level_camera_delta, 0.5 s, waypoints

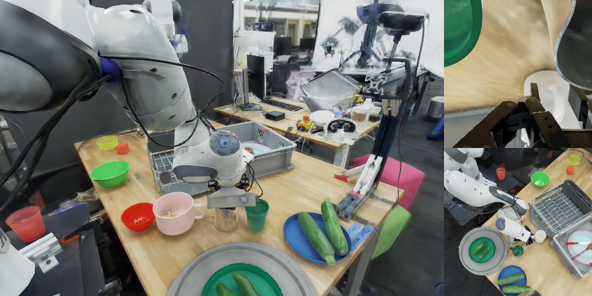R -1 481 650, 0 82 57, -100 0 0, 38. Camera 534, -2 43 90, 100 5 0

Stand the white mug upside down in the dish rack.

R497500500500500500499
